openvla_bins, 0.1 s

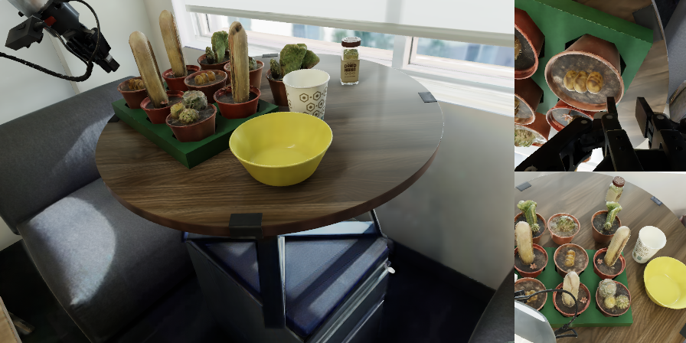R -346 -249 828, 52 54 66, -76 -7 65, 25. Camera 379, -11 -80 -59

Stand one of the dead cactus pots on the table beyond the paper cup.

130 130 130 128 128 128 73
